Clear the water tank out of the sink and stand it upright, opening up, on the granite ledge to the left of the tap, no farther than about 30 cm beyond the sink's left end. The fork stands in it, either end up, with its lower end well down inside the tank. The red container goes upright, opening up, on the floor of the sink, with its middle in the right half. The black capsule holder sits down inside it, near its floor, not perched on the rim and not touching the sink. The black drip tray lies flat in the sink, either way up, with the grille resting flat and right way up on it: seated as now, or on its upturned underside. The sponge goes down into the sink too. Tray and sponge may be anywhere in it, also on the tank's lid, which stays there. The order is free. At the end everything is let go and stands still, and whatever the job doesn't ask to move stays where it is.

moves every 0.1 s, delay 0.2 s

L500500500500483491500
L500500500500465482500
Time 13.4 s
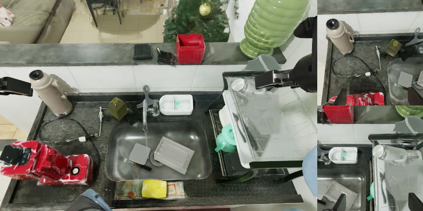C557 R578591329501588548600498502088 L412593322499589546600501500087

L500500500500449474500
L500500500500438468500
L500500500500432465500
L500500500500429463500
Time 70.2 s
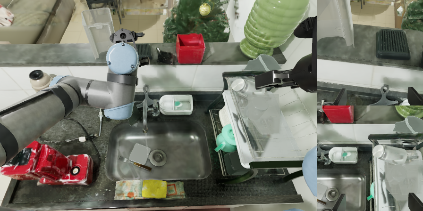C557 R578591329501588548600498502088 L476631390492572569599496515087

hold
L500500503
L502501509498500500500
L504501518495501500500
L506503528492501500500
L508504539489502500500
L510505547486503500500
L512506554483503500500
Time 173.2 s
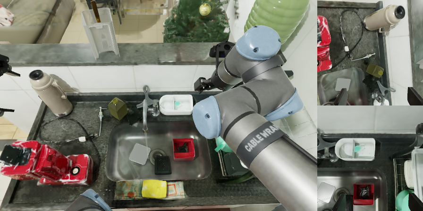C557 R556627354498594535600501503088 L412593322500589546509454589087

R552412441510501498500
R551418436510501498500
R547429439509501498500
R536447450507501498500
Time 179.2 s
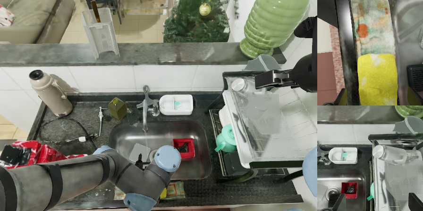C557 R578591329501587549600498501088 L500708285486599491509510599087

L500514500
L500513500
L500512500
L500512500
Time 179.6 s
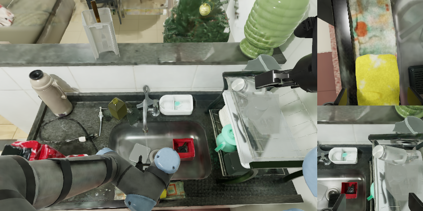C557 R578591329501587549600498502088 L500713285486599491509510599087

L500512500
L500510500
L500510500
L500509500
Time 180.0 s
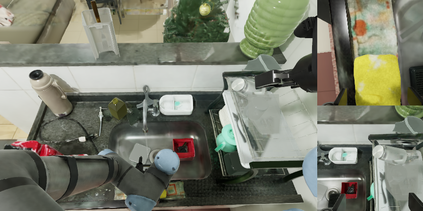C557 R578591329501587549600498502088 L500715285486599491509510599087

L500509500
L500508500
L500507500
L500507500
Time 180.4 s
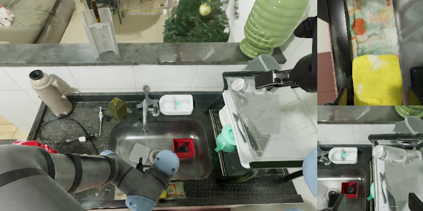C557 R578591329501587549600498502088 L500717284486599491509510599087

L500506500
L500505500
L500505500
L500504500
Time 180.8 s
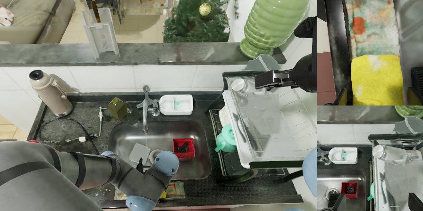C557 R578591329501587549600498502088 L500719284486599491509510599087

L500504500
L500504501
L500504501
L500504501
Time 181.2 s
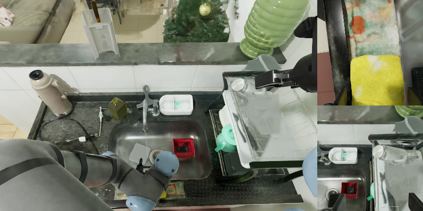C557 R578591329501587549600498502088 L500720284486599491509510599087

L500504501
L500504501
L500505500
L500505500
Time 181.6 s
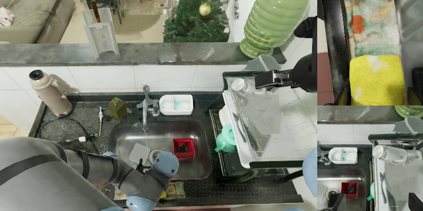C557 R578591329501587549600498502088 L500721284486599491509510599087

L500504500
L500503500
hold
hold
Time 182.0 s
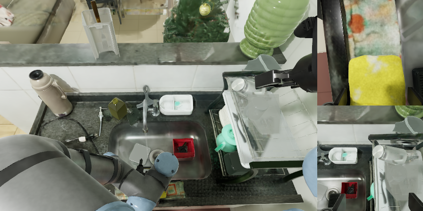C557 R578591329501587549600498502088 L500722284486599491509510599087

hold
hold
hold
L500499500500500500460
L500499500500500500460
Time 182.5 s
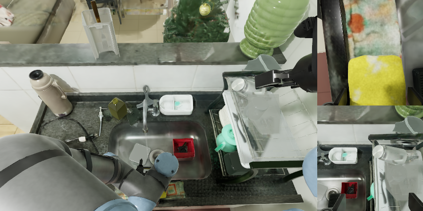C557 R578591329501587549600498502088 L500722284486599491509510599087

L500499500500500500460
hold
L500499501500500500460
L500500501500500500460
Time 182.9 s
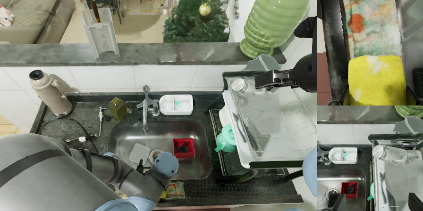C557 R578591329501587549600498502088 L500722284486599491509510599063

L500500501500500500460
L500500501500500500460
hold
hold
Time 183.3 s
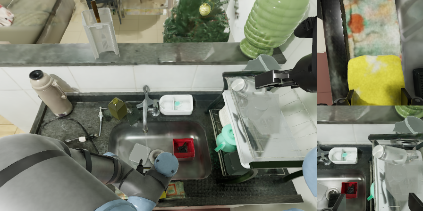C557 R578591329501587549600498502088 L500722285486599491509510599064

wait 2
L499494501
L498489503
L497483504
L497482505
L496483509
L495485513
L494487516
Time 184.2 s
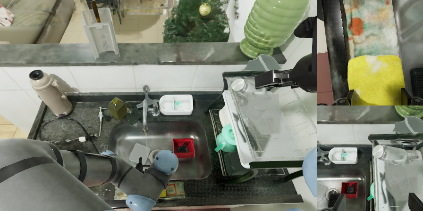C557 R578591329501587549600498502088 L499718286486599491509510599064

L493489518
L493490519
L493492519
L493493519
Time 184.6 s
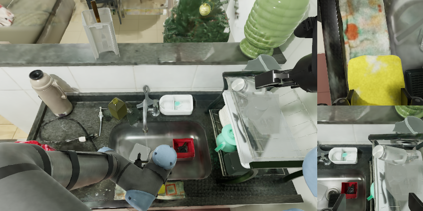C557 R578591329501587549600498502088 L498716290486599491509510599064

L493494518
L494495516
L494495515
L496496512
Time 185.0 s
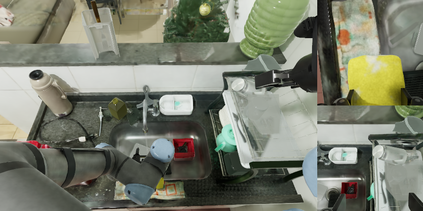C557 R578591329501587549600498502088 L496714294486599491509510599064

L496496511
L496497510
L497497509
L497497509
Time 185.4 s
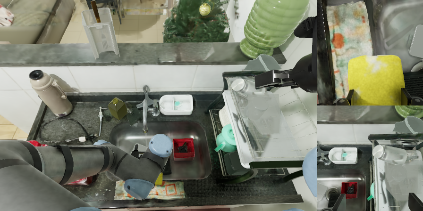C557 R578591329501587549600498502088 L495713297486599491509510599064

L497498508
L497498507
L497498506
L498498506
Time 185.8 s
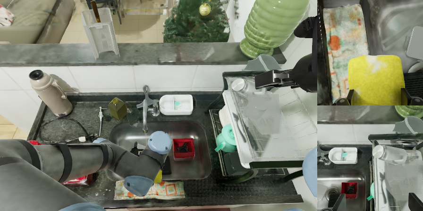C557 R578591329501587549600498502088 L494712299486599491509510599064

L498498505
L498498505
L498498504
L498499504
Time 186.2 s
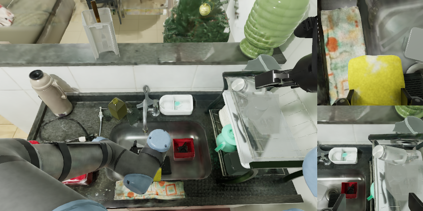C557 R578591329501587549600498502088 L494712300486599491509510599064

L499499504
L499499504
L499499504
L499499504
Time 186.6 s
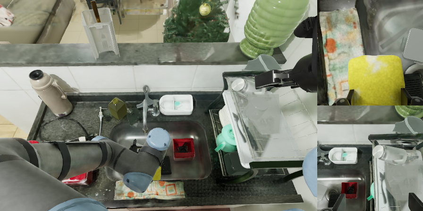C557 R578591329501587549600498502088 L494712301486599491509510599064

L498499503
L498499503
L498499503
L499499503
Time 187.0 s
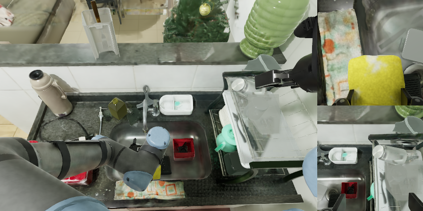C557 R578591329501587549600498502088 L493712302486599491509510599063

L499499502
hold
hold
hold
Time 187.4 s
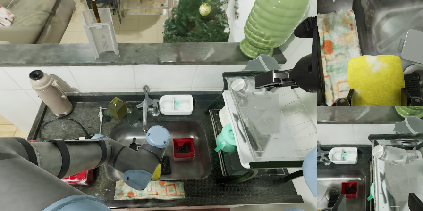C557 R578591329501587549600498502088 L493711303486599491509510599063

hold
L499504503
L497517511501500500490
L492536522502501500490
L486557531504502499490
L479575537505503499490
L473588538506504500490
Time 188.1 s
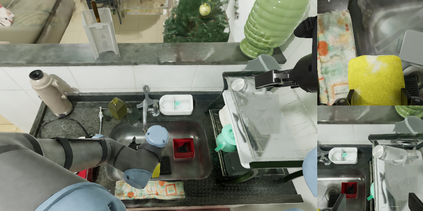C557 R578591329501587549600498502088 L492716306486599492509509599064

L468593534507504500490
L465591526507504501490
L467580518506504501490
L473562510504503501490
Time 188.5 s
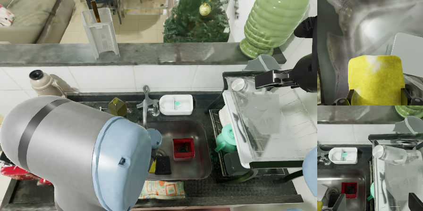C557 R578591329501587549600498502088 L486737316487599498512504599064

L481542505503502500490
L488525502
L494513500
L497507499
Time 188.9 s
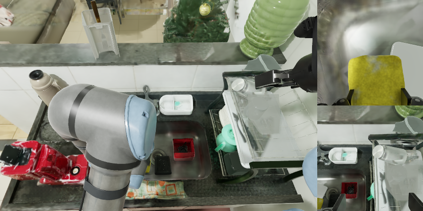C557 R578591329501587549600498502088 L479750319486599502514500599064

L499504498
L499502498
L500501498
hold
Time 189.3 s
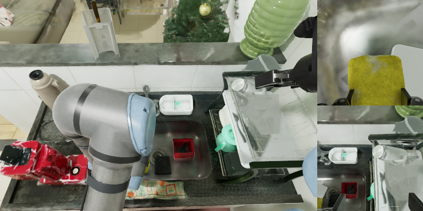C557 R578591329501587549600498502088 L479752319487599503515499599064

hold
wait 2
L500501500
L500503501
L501505501
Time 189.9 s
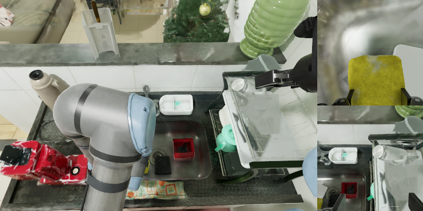C557 R578591329501587549600498502088 L479752318486599502515500599063

L501507501
L501508501
L500507501
L500507501
L500506501
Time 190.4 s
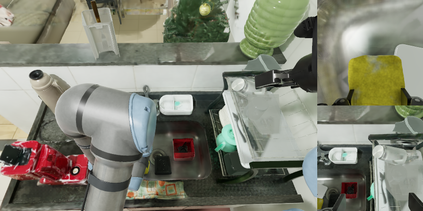C557 R578591329501587549600498502088 L479754318486599502514500599063

L500506502
L500505502
L500504502
L500504502
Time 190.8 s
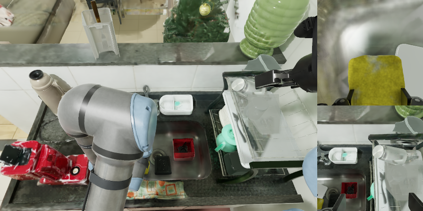C557 R578591329501587549600498502088 L479755318486599502514500599063

L500504501
L500505501
L500505501
L500505502
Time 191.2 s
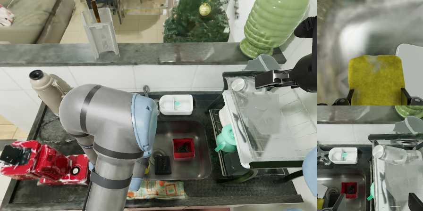C557 R578591329501587549600498502088 L479756318486599502514500599063

L500505502
L500505502
L500504502
L500503502
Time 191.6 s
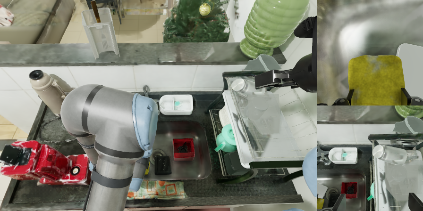C557 R578591329501587549600498502088 L479757318486599502515500599063

L500502502
L500502501
hold
hold
